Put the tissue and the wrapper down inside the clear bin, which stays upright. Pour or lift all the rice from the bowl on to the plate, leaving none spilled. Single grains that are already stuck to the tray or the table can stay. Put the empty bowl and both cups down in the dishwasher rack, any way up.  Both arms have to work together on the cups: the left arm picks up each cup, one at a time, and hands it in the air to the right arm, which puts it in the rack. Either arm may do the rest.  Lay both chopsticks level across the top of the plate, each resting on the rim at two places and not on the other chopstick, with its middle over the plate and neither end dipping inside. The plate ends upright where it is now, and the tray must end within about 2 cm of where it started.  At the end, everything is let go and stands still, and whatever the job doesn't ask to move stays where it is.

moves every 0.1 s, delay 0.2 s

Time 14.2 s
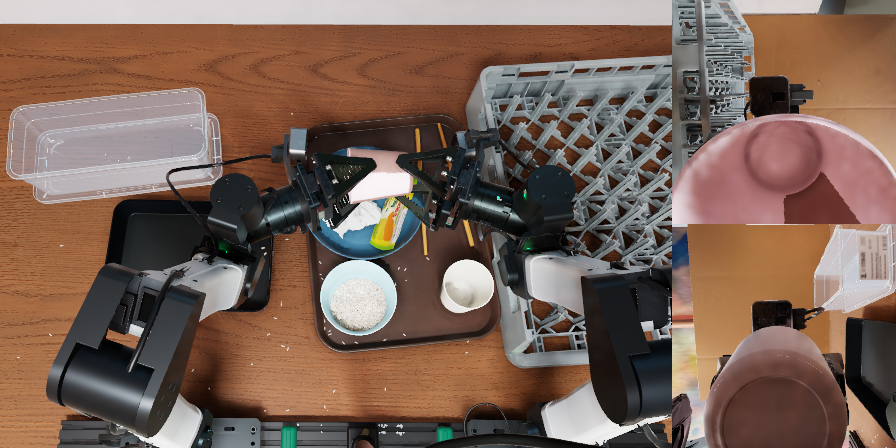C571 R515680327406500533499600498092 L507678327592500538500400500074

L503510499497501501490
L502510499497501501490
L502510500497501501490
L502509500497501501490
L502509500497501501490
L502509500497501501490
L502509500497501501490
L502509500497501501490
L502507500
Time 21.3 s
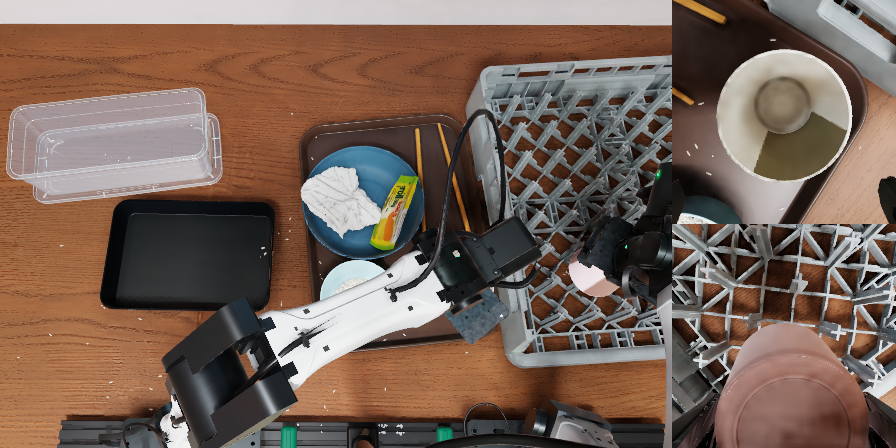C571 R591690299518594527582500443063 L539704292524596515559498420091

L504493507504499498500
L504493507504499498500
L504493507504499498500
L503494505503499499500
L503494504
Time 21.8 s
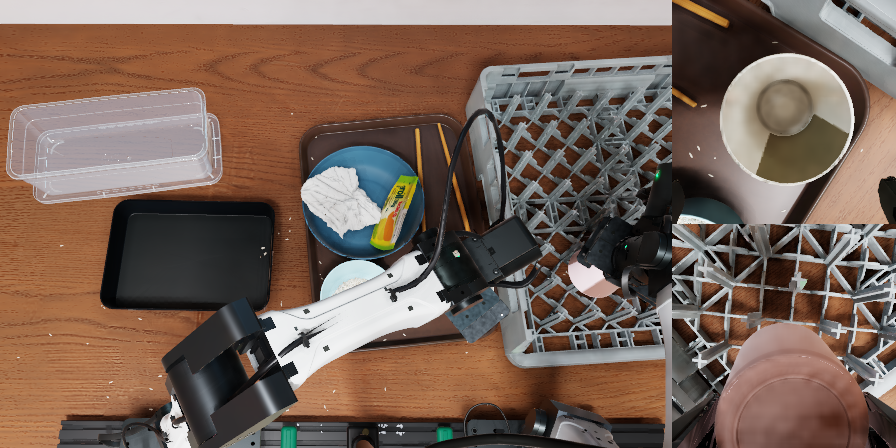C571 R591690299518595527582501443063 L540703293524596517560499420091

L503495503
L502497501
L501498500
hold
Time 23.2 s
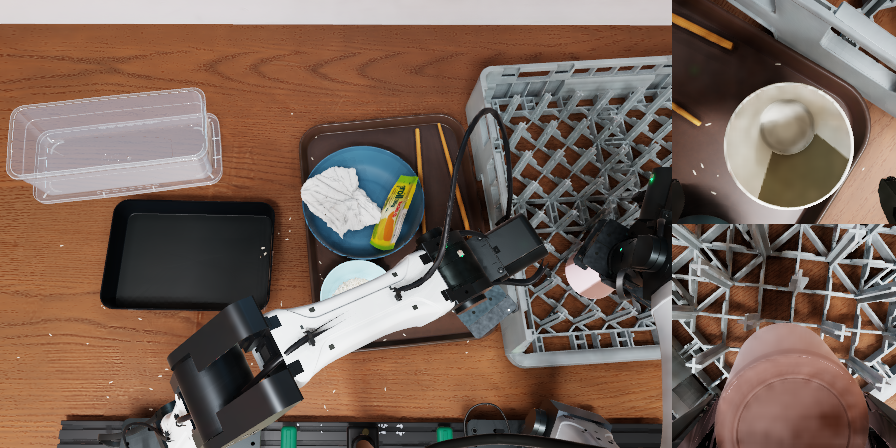C571 R591693300518595527582501443063 L543703295527594520560500420091

R500507499 L503511500
R500507500 L502511500
R499507500 L501513500498498502500
R499507499 L499515499498499503500
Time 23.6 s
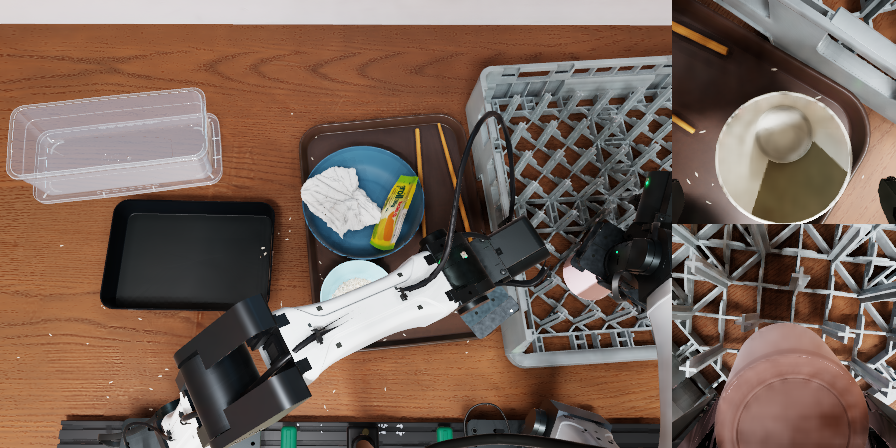C571 R591696300518595527582501443063 L544705295527594520559500420091

R500506499 L498516499498499503500
R500506499 L498514499
R500505500 L498513499
R500506500 L496516499498499502500
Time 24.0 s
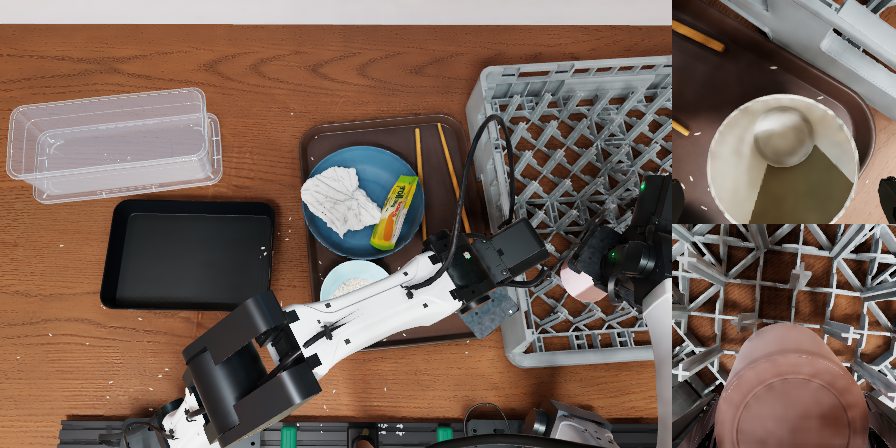C571 R591698299518595527582501442063 L544708295526595519560500420091

R500506500 L494519498498499503500
R499506499 L493522498497499504500
R499504499 L491521497497499505500
R500505500 L491522498497499505500
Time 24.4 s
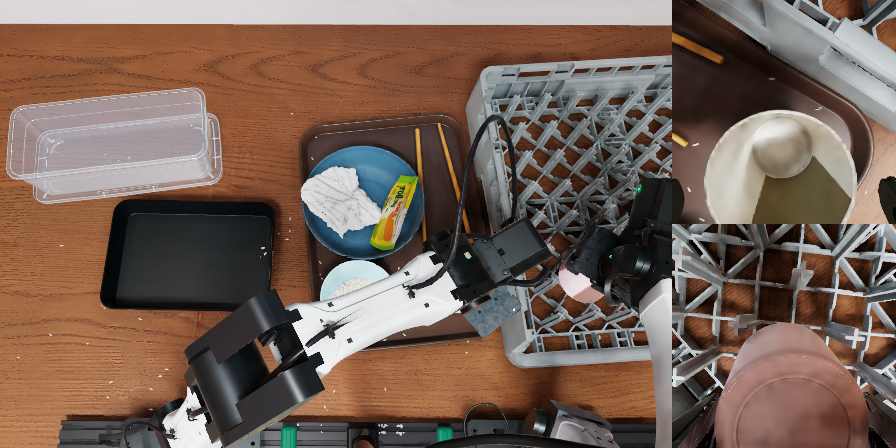C571 R591700300518595527582501442063 L546708296528594520560500420091

R500506500 L492521499497499504500
R500507499 L493520499498499503500
R500507499 L493521499498499503500
R500508500 L492522499497499504500
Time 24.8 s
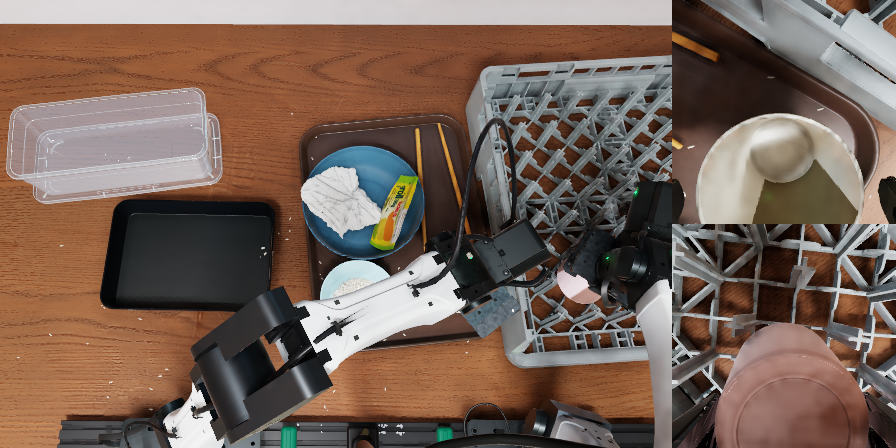C571 R591702299518594527582501442063 L546711296527594520560500420091

R499507500 L491523499497499504500
R499507499 L494519498498499504500
R500507500 L497515497498500503500
R500507500 L498512498
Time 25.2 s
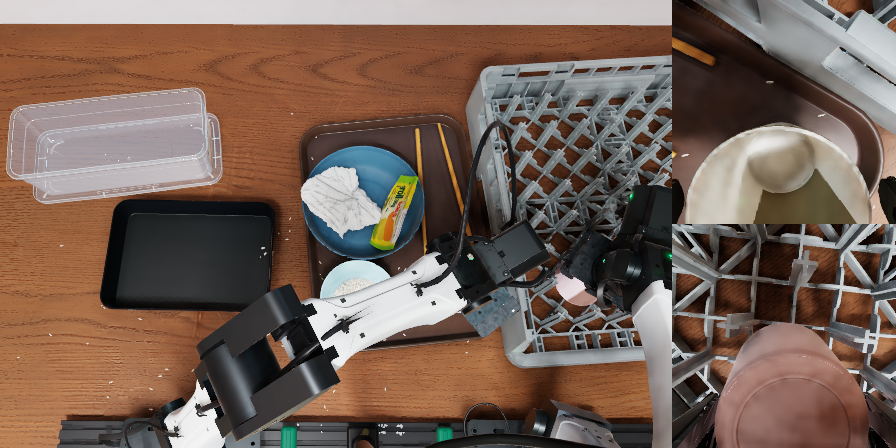C571 R591705299518595527582501442063 L547713296527594520560500420091

R500507499 L498510500
R500508499 L498508500
R500507499 L499505500
R500507499 L499504500
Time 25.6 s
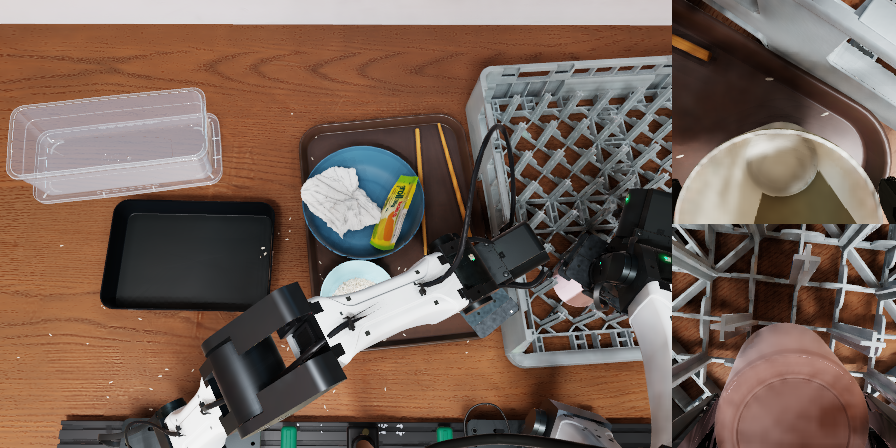C571 R591707299518594527582501442063 L547715296526595519560500420091

R500507500 L499504500
R499507500 L499504500
R499507499 L499504500
R500508499 L498504500
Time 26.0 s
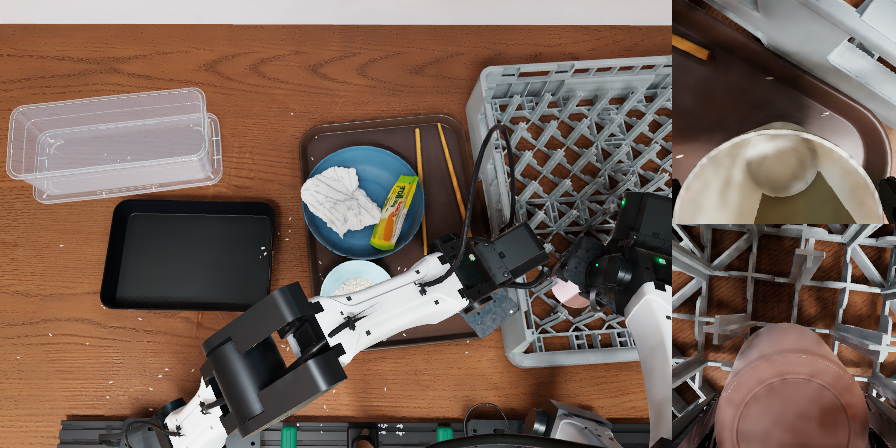C571 R591710299518594527582501442063 L547715296526595519560500420091

R500507500 L498503500
R500507499
R500507499
R500507499
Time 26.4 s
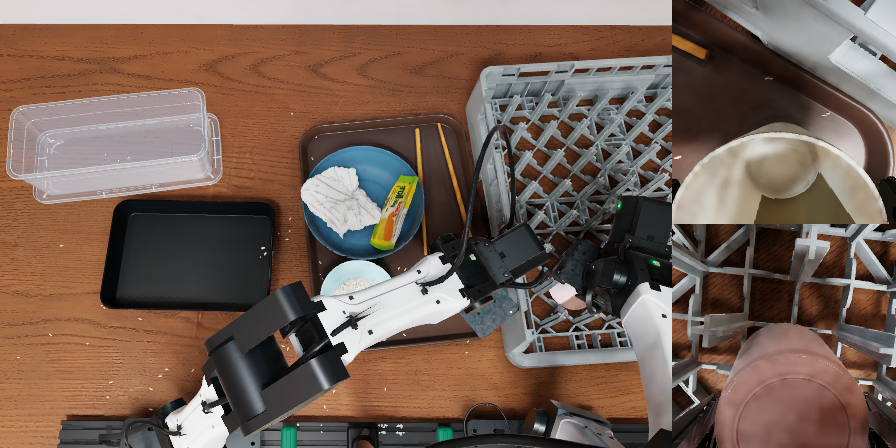C571 R591713299518595527582501442063 L547716296525595519560500420091

R499509498
R500500500500500500490 L500500500
R500500500
R500499500
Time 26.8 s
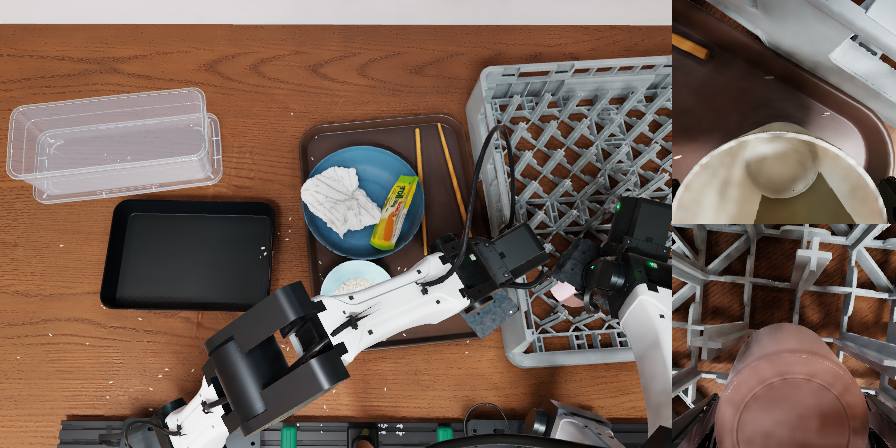C571 R592713300520594529582501442063 L547716296525595519560500420091

hold
hold
hold
hold
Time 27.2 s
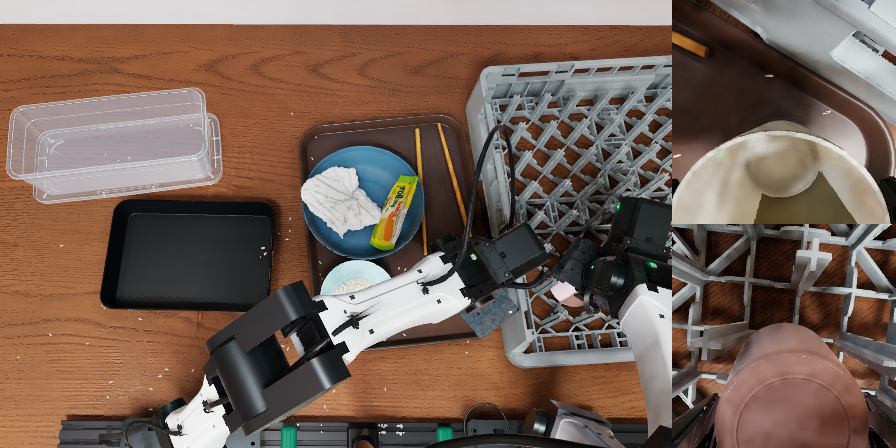C571 R592713300520594529582501442063 L547716296524595519560500420091

hold
R499499500500500500530 L500500500500500499460
R499499501501500500530 L500500500500500500460
R500499501501500500524 L500500499500500500460
R500498502 L500500499500500500460
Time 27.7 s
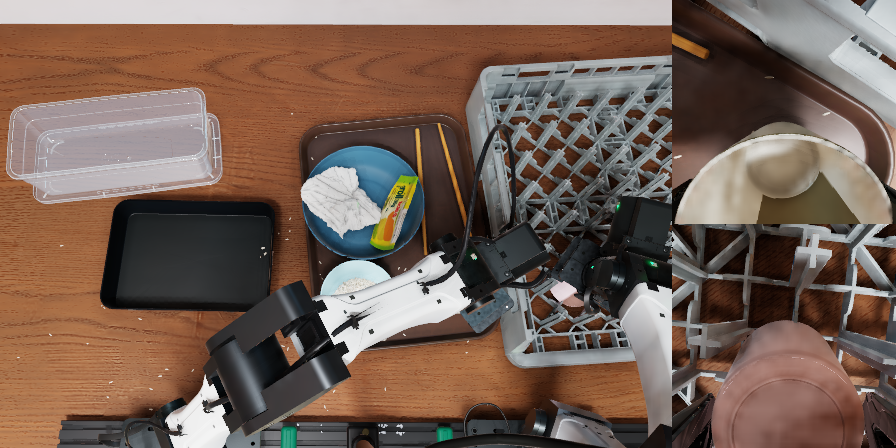C571 R591713300519594528582500442079 L547716296524595519560500420074

R500498502 L500500500500500500460
R500498502
R501491504503500499500 L500499500
R502485507504500499500 L500498500
R503467508506500498500 L503478501502500497490
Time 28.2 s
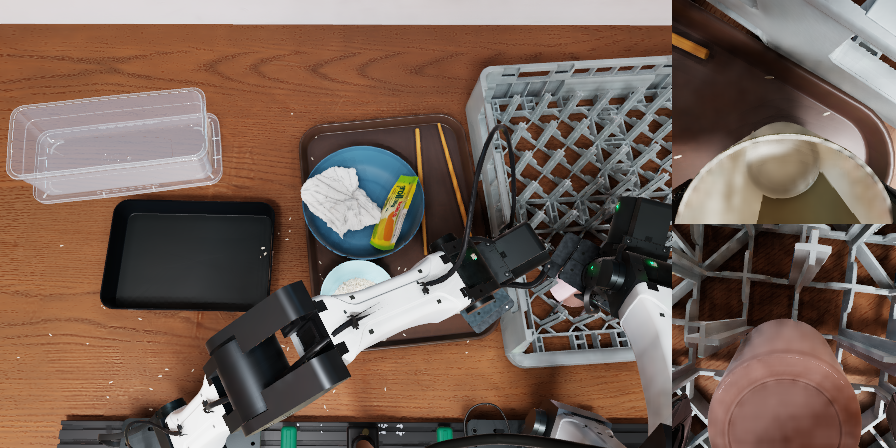C571 R591713300519594528582500442092 L547716296524595519560500420074

R503449511509500498500 L507459502503500494490
R499434513513501500500 L506441503502499491490
R495427514516502504500 L503427504501497489490
R483441515522503512500 L495428505499491483490
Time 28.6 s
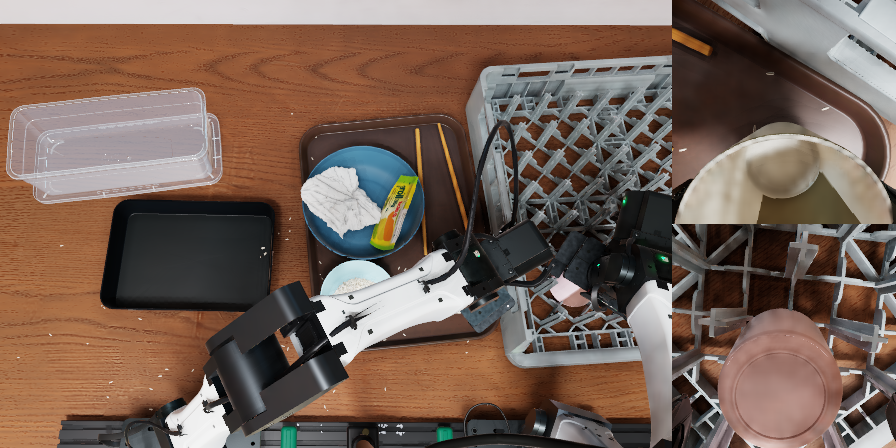C571 R591706299519595526582500442092 L546713296523596518560501420074

R472457516527504519500 L488436508497486478490
R460470516531503528500 L476452514492478471460
R451476519533502534500 L466469515487473468460
R443483516531497540500 L460481513482472466460
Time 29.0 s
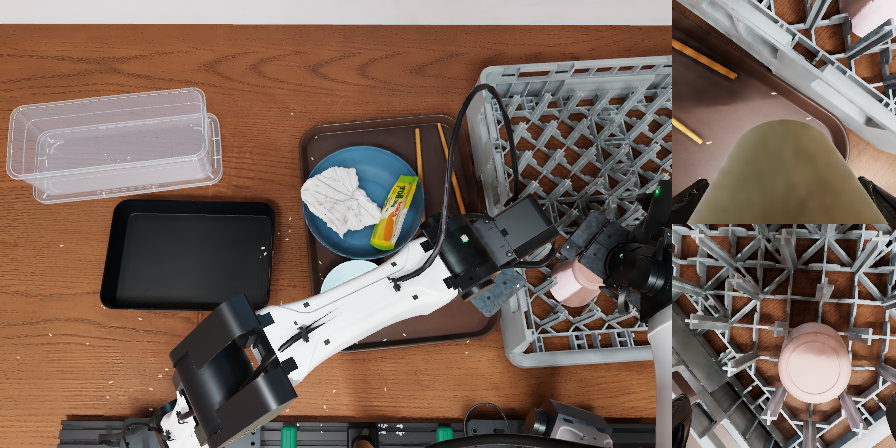C571 R587690303511589544579519441092 L546694299536591521566491425065

R439485514528493543500 L459484511480473464460
R434483512524487545500 L459482509479476462490
R431482509521482546500 L459480508478478460490
R431486508515477546500 L457480508477482458490
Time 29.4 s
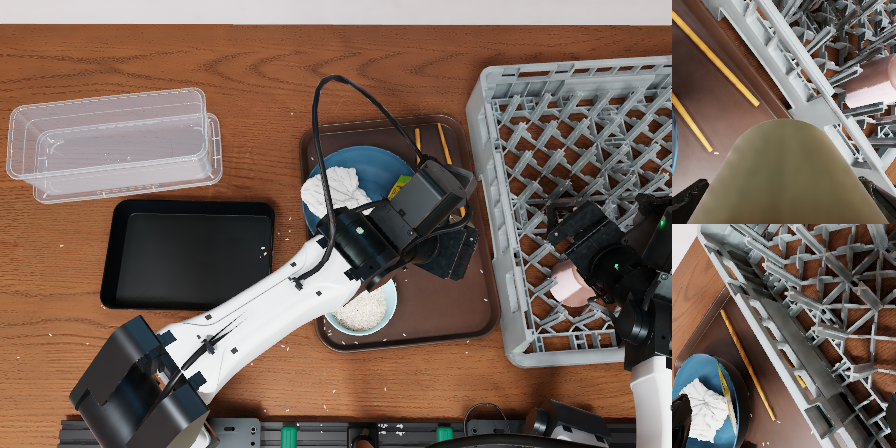C571 R573684310484567573565562457092 L534687308561574528575457450065

R432491505509474545500 L456481507477485457490
R435493501503470540500 L455485507476490458490
R438494496499468536500 L455488506475495459490
R443494494498468530500 L462495504476500462490
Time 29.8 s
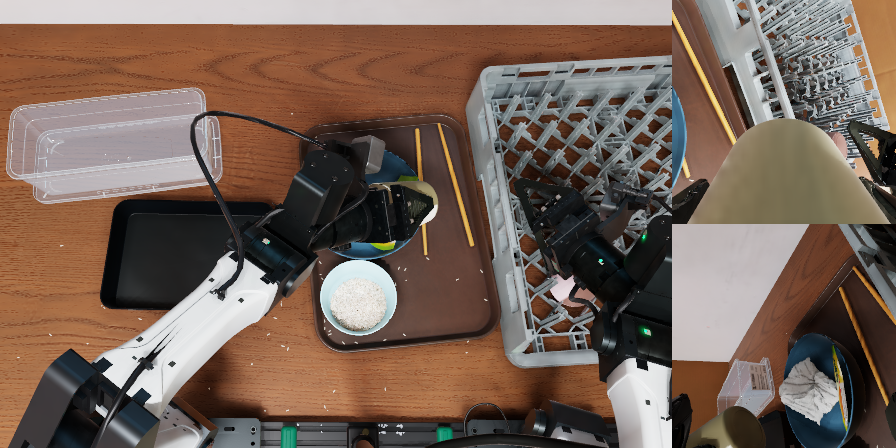C571 R556678318449534579539591486092 L520679318581544539555420475065

R447497493496467526500 L469503502476504465490
R453503494494467521500 L486519496476507473490
R457506496494467517500 L497527493477508479490
R459507496494471512500 L506524490481507486490
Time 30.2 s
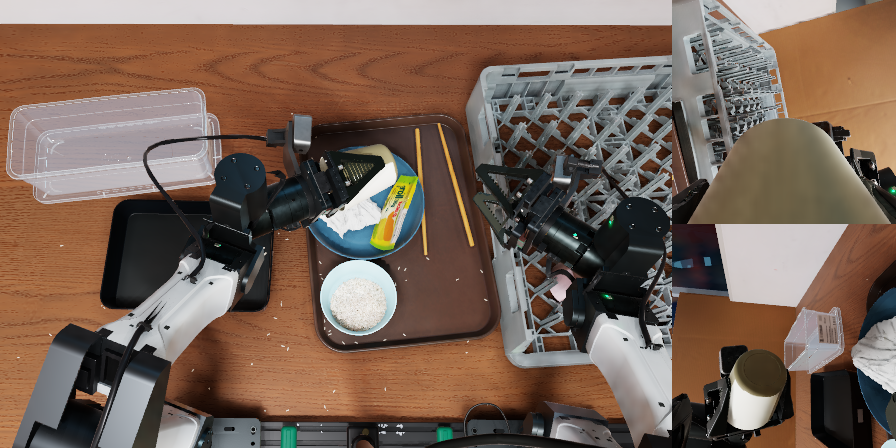C571 R540675322421510561514599502092 L507673327590510542517403485065

R461505498495475509500 L507520492485504491490
R464500501497484505500 L504513491490503495490
R467499504497491503500 L501508491494502498490
R470496505499496501500 L499506492496501500490
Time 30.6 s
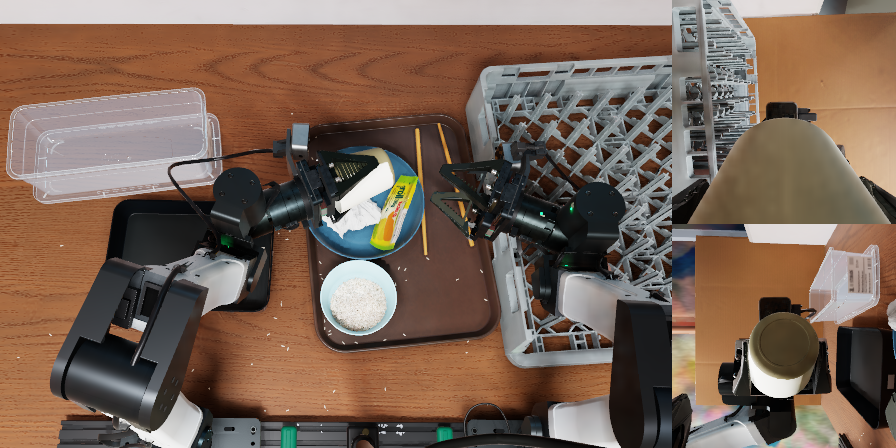C571 R528679324407501538501600500092 L508678328592500538501400498065

R473496508 L498504492
R480495508 L498504491
R486496507 L498503491
R492494505503501500500 L498503491
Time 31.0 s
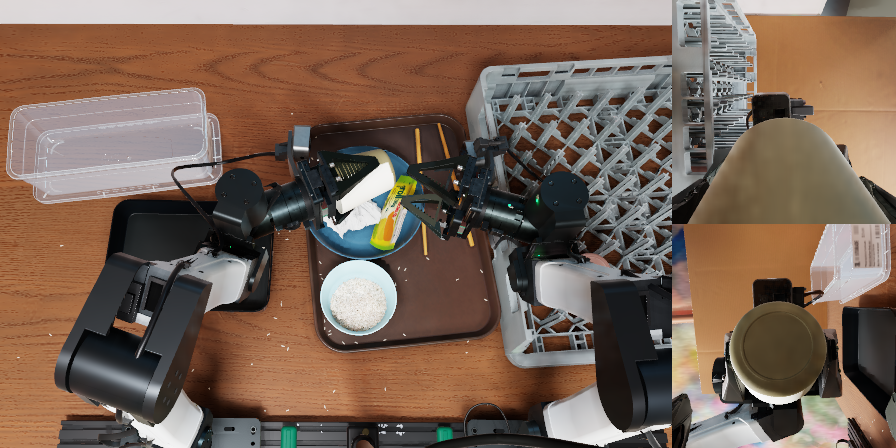C571 R518681324405501531500600495092 L508679328593501538500400502065

R495494504503501500500 L498503491
R497492503504500500500 L498503491
R497492503504500500500 L499501493
R497492502504499500500 L499499493
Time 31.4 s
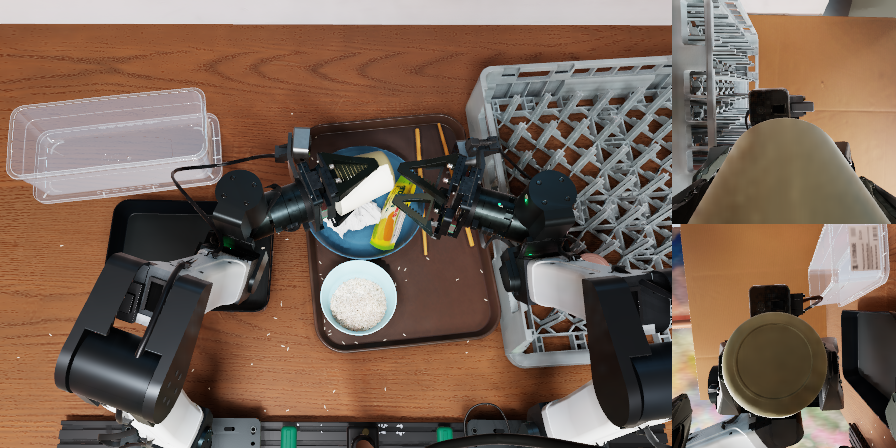C571 R516682325405502532500600494092 L508680328593501538500400503065

R497491502504499500500 L499499494
R497491501505499501500 L499499494
R497491501505499501500 L499499494
R497492501504499500500 L499499493
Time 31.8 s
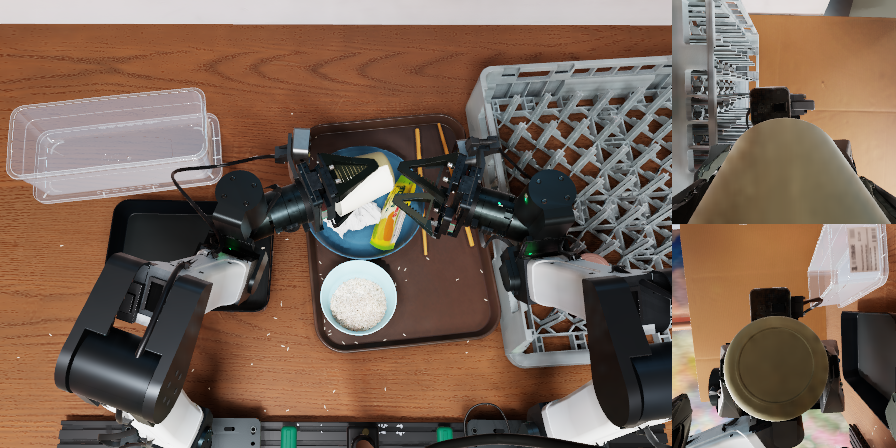C571 R516682325405502533500600493092 L508680328593501538500400503065

R497493501503499500500 L499499494
R497492501504499500500 L499498494
R497491501505499500500 L499498495
R497491501505499500500 L499498495
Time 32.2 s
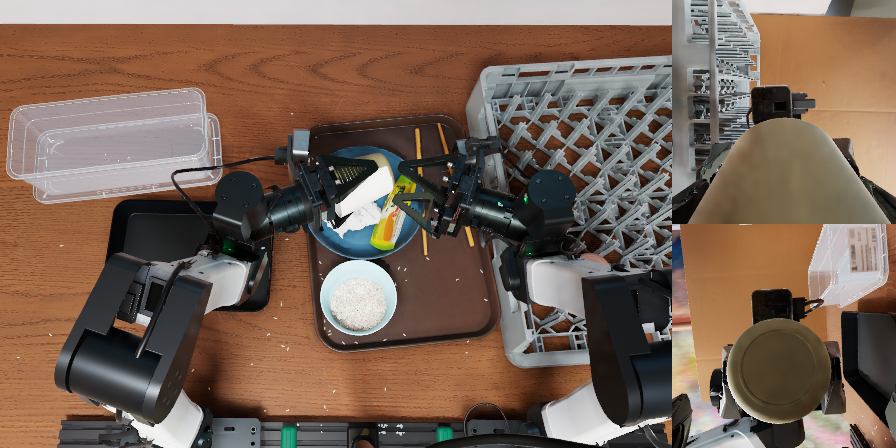C571 R516682325405502533500600493092 L508681328593502538500400503065

R497491501505499500500 L499497494
R497491501505499500500 L500498494
R497491500505499500500 L500498494
R497492500505499500500 L499497495
R498493500504499500500 L499497495
R499494500504500500500 L499497495
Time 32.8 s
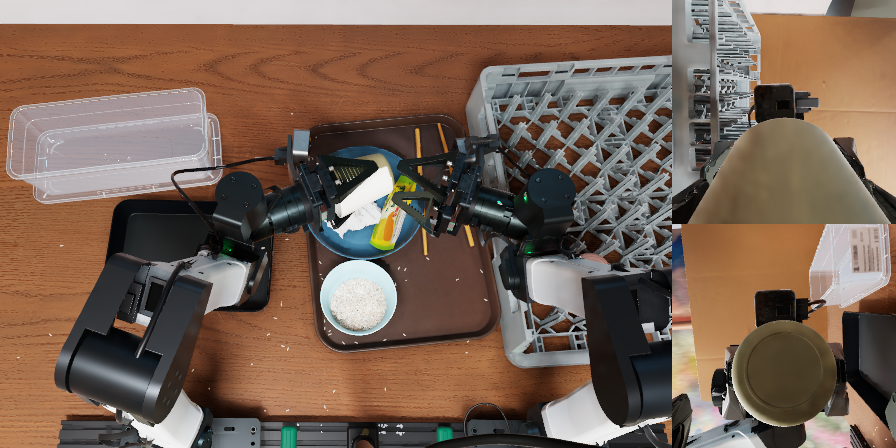C571 R516682325405502532500600494092 L508681328593502538500400504065

R499494500504500500500 L500497495
R499494499504500500500 L500497495
R499494499504500500500 L500497495
R499495499503499500500 L499496496
R499495499503499500500 L499496496
R499495499503499500500 L500496496
R499495499503500500500 L500496496
R501494499508498499500 L498492499503503499490
R503493499513497499500 L497489502504505499490
R503494500523493497500 L499490500503509499490
R503498499529490495500 L499491502503512499490
R504502499535488493500 L500496501502515499490
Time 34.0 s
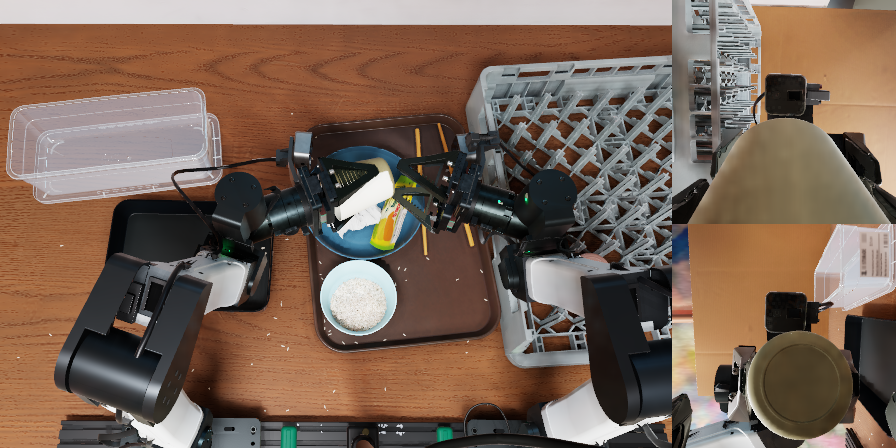C571 R515680326405499531500600503092 L508681326594502534500400503065

R505502498540487492500 L500502500500517500490
R505502497543486491500 L501503498500515500490
R506503495544485491500 L501500497501512500490
R505503495543485491500 L500499498501507500490
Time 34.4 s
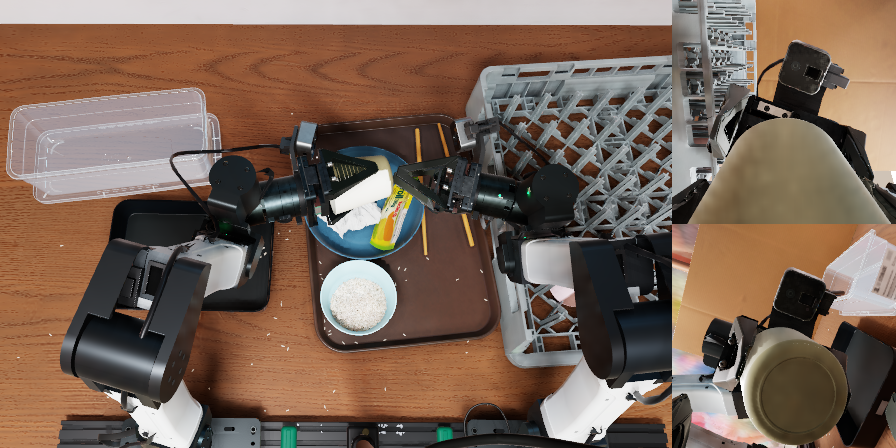C571 R515679327402495520503593538092 L508680326598500522500400503065

R505505495541485492500 L499498502501504500490
R497499492537487494500 L498498504
R491494490532489495500 L498498506
R484496493521493497500 L498498506
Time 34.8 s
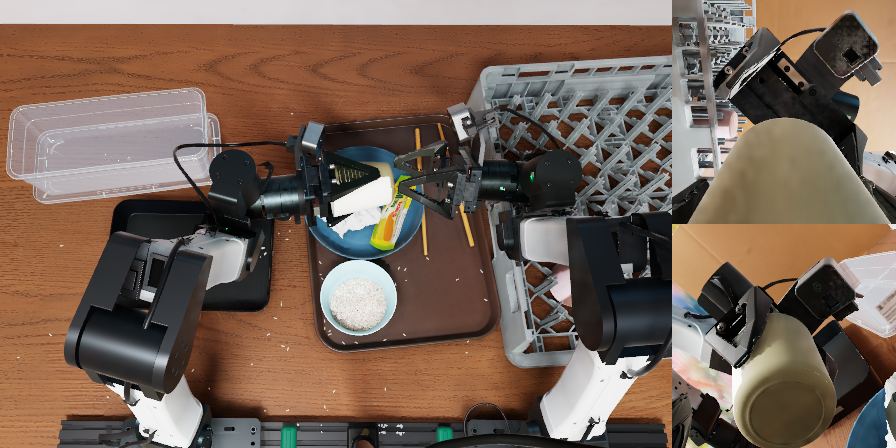C571 R516679327400497503500569573092 L508680324599500514500400503065

R479493495519497499500 L498498507
R478487496520499500500 L498498507
R480488500515501500500 L498498507
R485491502511501501500 L498498507
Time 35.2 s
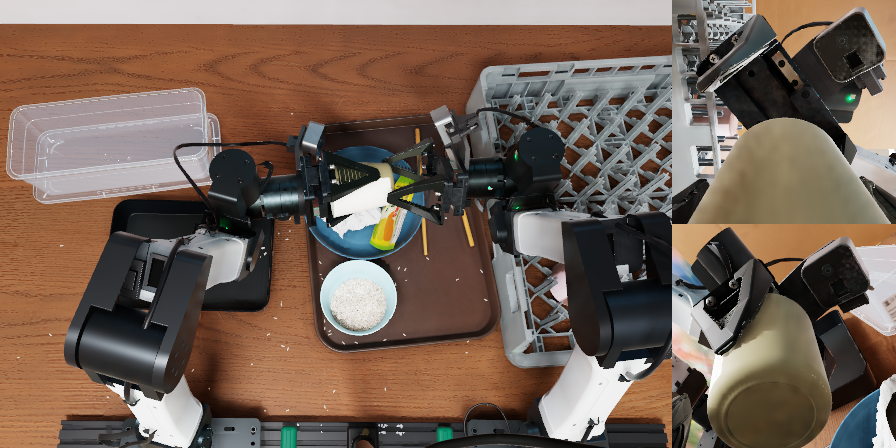C571 R511682325400500496497561579092 L508680324599500513500400503065

R489490502510501501500 L498498507
R494492502506501501500 L498498507
R497495501504501500500 L498499506
R499495501503501500500 L499501503
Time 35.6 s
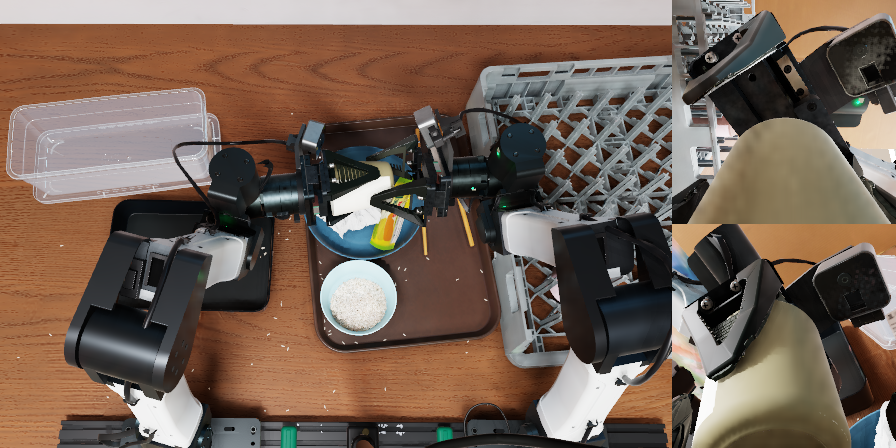C571 R506681326400500496497555583092 L508680325599500513500400503065

R499494500504501500500
R499492500504500501500
R499492499504500501500
R499492499
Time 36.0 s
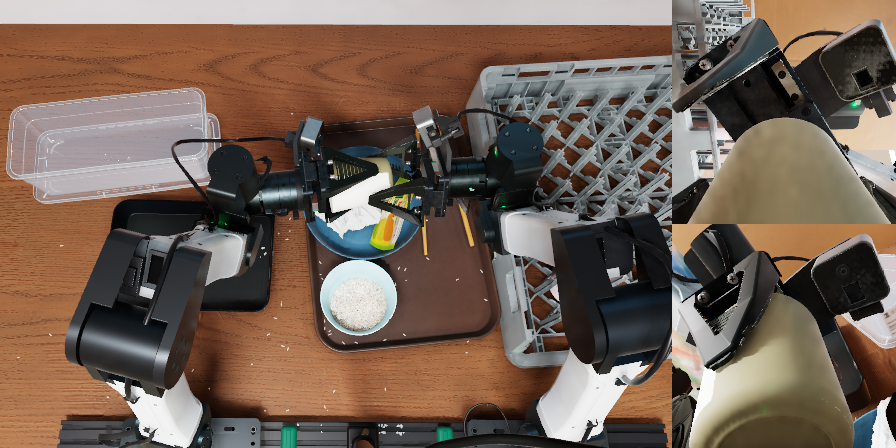C571 R506682326400501497498555583092 L508680326599500513500400503065

R499494499
R499494499
R499494499
R499494499
R499495499
R499494499
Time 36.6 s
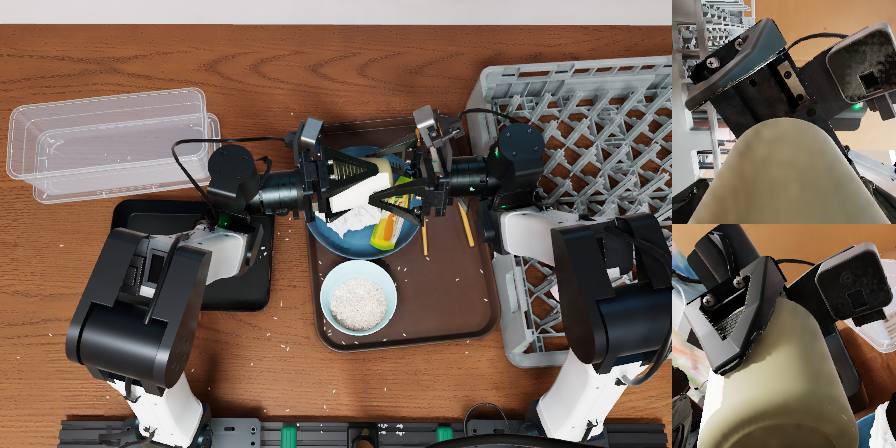C571 R506682326400500497498553584092 L508680326599500513500400503065

R500495500
R500495500
R500495500
R500495500
R500495500
R500495499
R500496499
R500497499
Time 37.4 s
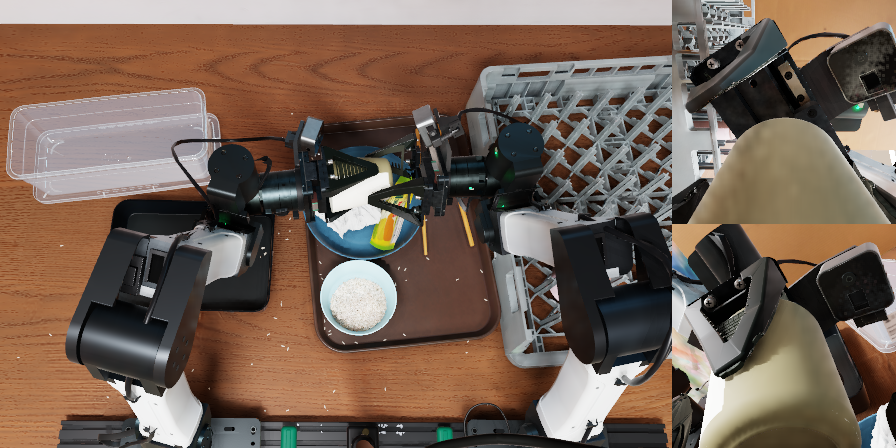C571 R506681326400500497498554584092 L508680326599500513500400503065

R500498500
R500498500
R500498500
R500498500
R500498500501500500460
R500498499501500500460
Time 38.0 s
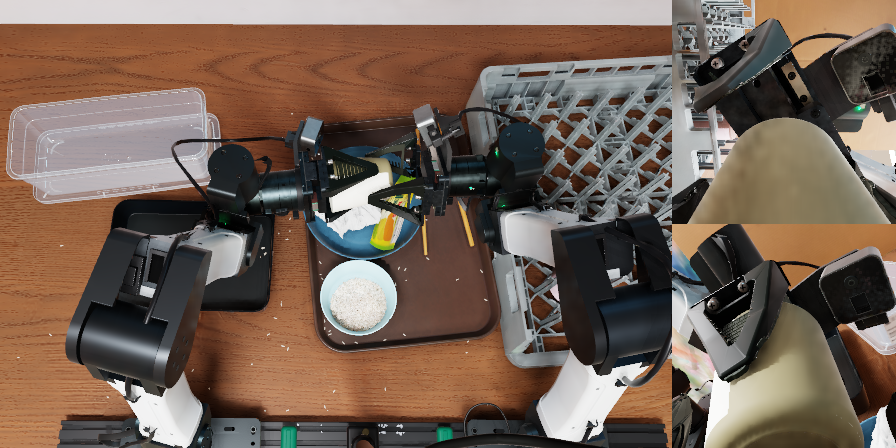C571 R506681326400500497498553585092 L508680326599500513500400503065

R500499500501500500460
R501500501500501500460 L501499498
R501500501500501500460 L501499498
R501500501500501500460 L501499498
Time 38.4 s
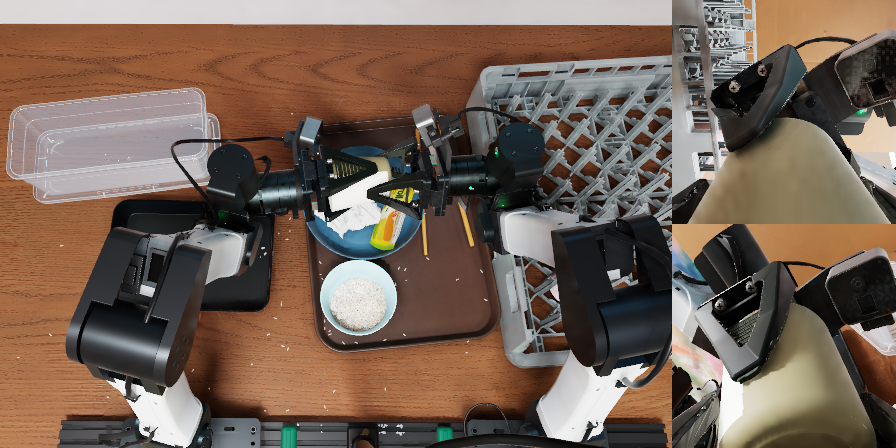C571 R505680326400500496497553585065 L508680326599500514500400503065

L501499498
L501499498
L501499498
L501499498
L501499498
hold
L500499499500500500527
L500499499500500500527
L499499499500500500522
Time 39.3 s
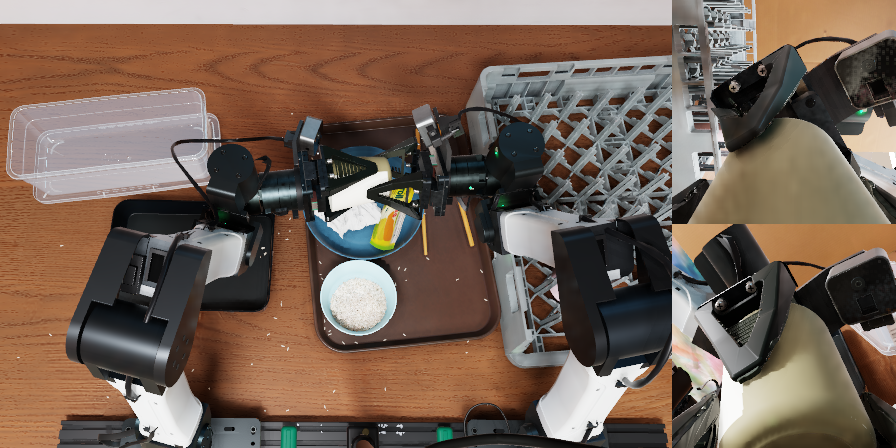C571 R505680326400500496497553585065 L508680326599500514500400503067

R501501499 L498499499
R510502497 L492497496501499500500
R519502495498498499490 L486495493
R532503493494501499490 L476495492
